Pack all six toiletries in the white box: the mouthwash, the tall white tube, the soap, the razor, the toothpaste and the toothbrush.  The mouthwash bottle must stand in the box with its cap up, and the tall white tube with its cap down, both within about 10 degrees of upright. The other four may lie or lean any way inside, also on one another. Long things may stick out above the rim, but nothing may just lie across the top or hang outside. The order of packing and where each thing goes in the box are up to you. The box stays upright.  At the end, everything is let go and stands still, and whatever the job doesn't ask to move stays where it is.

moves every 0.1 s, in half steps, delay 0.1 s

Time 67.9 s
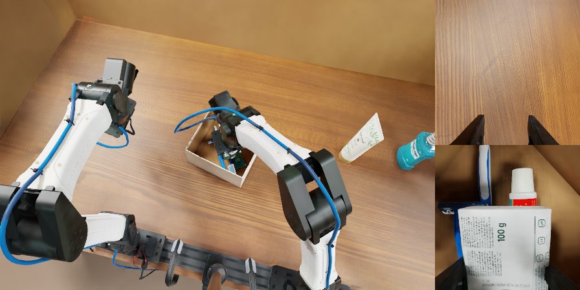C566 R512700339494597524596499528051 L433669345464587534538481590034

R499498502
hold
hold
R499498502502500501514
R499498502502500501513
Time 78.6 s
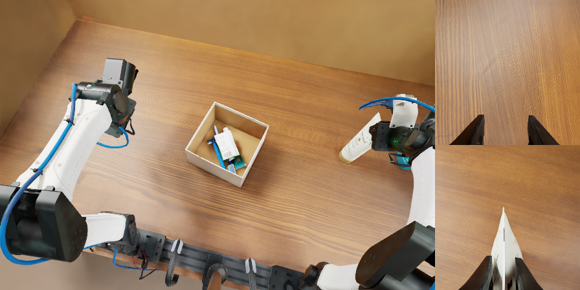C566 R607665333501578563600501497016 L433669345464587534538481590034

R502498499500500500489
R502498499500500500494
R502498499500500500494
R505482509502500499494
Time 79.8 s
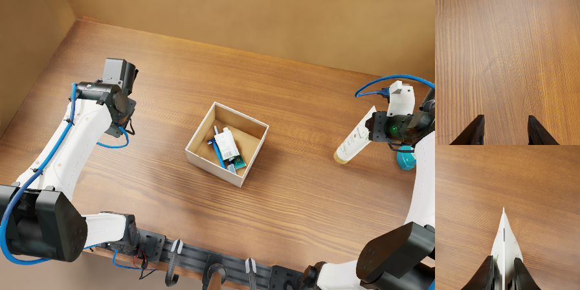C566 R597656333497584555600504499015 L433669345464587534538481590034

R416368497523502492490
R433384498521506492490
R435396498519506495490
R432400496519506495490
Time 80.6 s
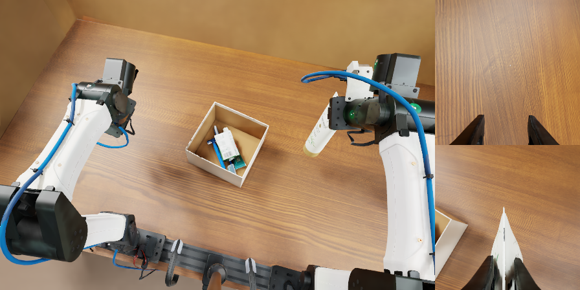C566 R568640333497583555600502503015 L433669345464587534538481590034

R428402495522508498490
R431408497520508498490
R430416495518508499490
R429424499516508500490
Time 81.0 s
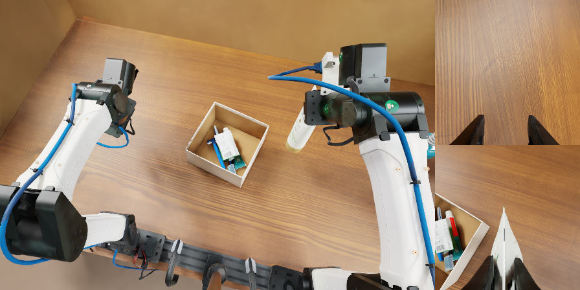C566 R554632332497582557600501505015 L433669345464587534538481590034

R428438504515510500490
R431446505515510500490
R431450505515510500490
R430450503515510502490
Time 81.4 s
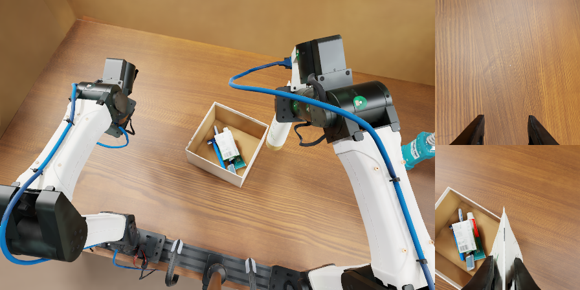C566 R539630332497582557600500506015 L433669345464587534538481590034

R430452503515512502490
R431456505515512502490
R431458505515512502490
R431460507515510502490
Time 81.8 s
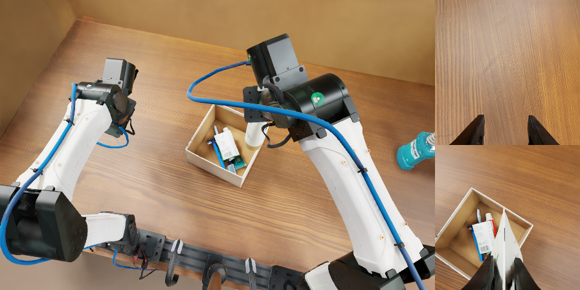C566 R524630332497582557600499507015 L433669345464587534538481590034

R431462507518510503490
R431462507518510503490
R439462505516510504490
R448460506516510504490
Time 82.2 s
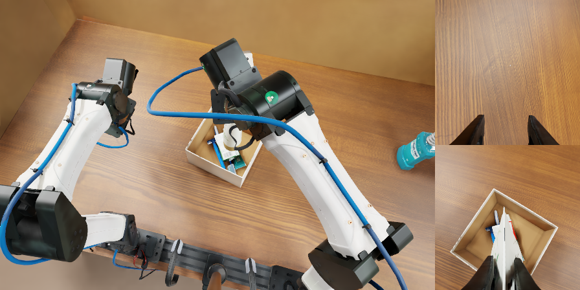C566 R509631332497582557600498507015 L433669345464587534538481590034

R460460507516510504490
R471460508516510504490
R479458506516508504490
R489458505516508504490
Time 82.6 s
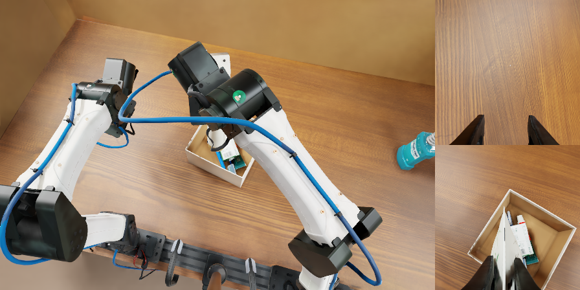C566 R501632333498582557600498506015 L433669345464587534538481590034

R493458504516508504490
R495458505515506502490
R493458506515506502490
R491460505515506502490
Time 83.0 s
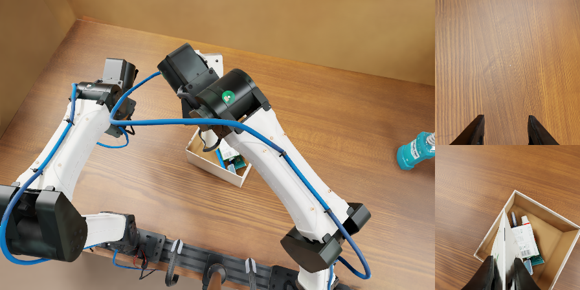C566 R498632333498582558600498506015 L433669345464587534538481590034

R491460505515506502490
R493460504514506504490
R499460504514506504490
R505458505515506502490
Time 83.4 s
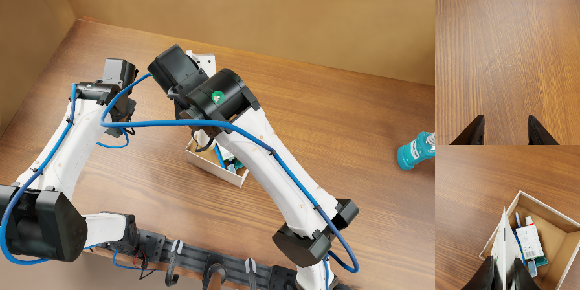C566 R495632333498581558600498505015 L433669345464587534538481590034

R509458504515504502490
R509458504515504502490
R509458504513504503490
R509458504513504503490
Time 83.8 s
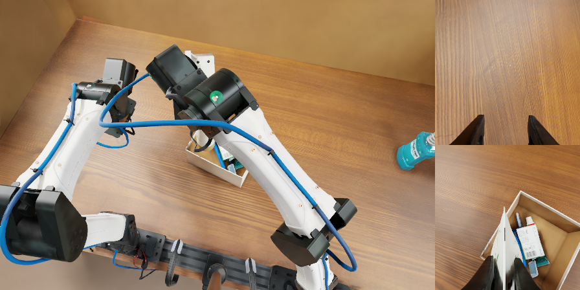C566 R495632333498581559600498505015 L433669345464587534538481590034

R509462502513504503490
R506478500509502502490
R506484498
R505488496
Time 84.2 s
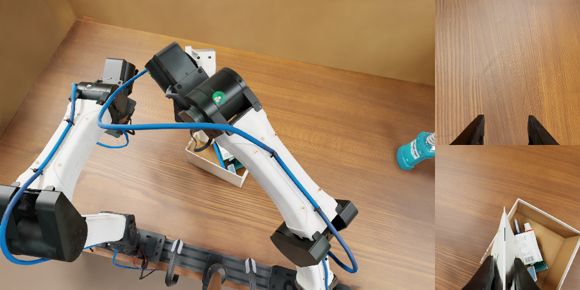C566 R496629334499578562600498504015 L433669345464587534538481590034

R507490494
R505490495
R505490495
R503494497
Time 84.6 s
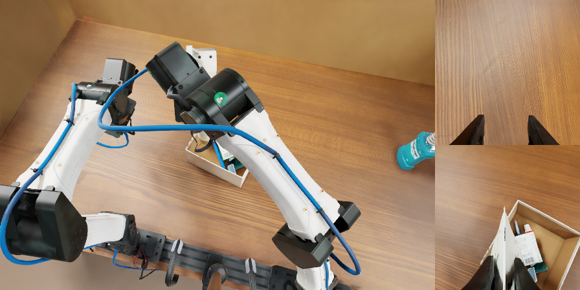C566 R496628333499578563600499504015 L433669345464587534538481590034

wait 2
R499504502
R498504501
R498504501
hold
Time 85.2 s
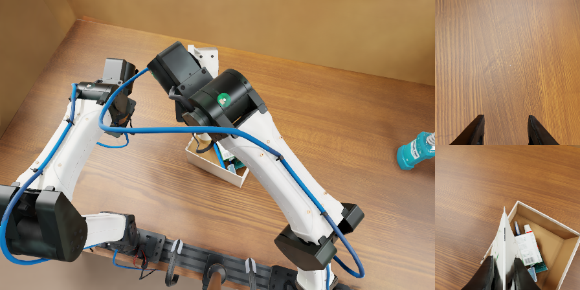C566 R496627333498577563600499504015 L433669345464587534538481590034

hold
hold
R499516504498502501490
R498530507
R501544504
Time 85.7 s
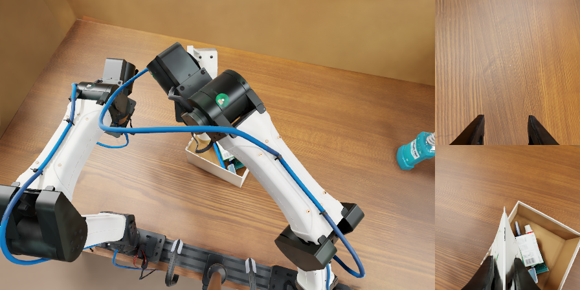C566 R496630334498577563600499503015 L433669345464587534538481590034

R504544499498504499490
R509542495
R507538496
R505544496
